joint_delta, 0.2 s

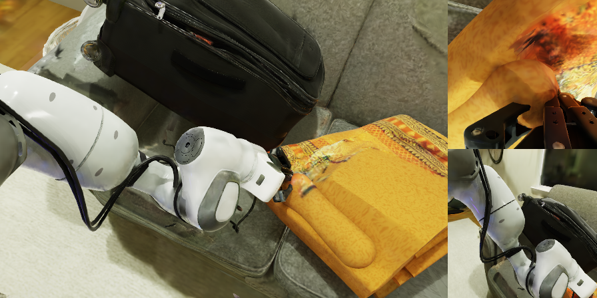R joints 5 89 -35 -77 12 192 66, 710 -331 129, 47 -51 -72, 85 47 23, 0. Camera 319 -344 840, 46 25 -85, 47 -88 0

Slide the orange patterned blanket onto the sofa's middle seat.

R491499499475495493495500
